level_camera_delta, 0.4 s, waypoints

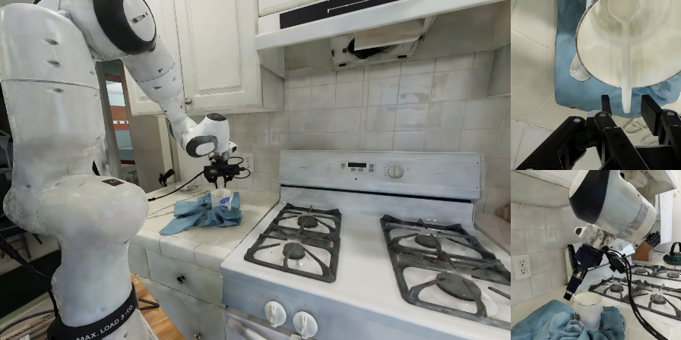R -170 273 906, -10 87 48, -98 0 -21, 31. Camera 396, -1 22 97, 100 4 0

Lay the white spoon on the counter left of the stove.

R498499502500500500499
